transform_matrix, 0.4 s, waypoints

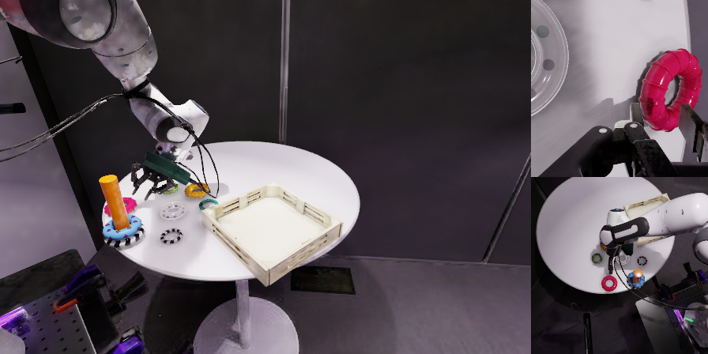R 411 336 55, -54 32 -78, -67 39 63, 36. Camera 180 -485 528, 61 63 -48, 72 -69 0
matrix: -0.506 -0.672 -0.540 0.411 -0.862 0.394 0.319 0.336 -0.002 0.627 -0.779 0.055; gripper: 0.036

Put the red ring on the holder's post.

matrix: -0.506 -0.673 -0.540 0.385 -0.863 0.392 0.320 0.353 -0.004 0.628 -0.778 0.023
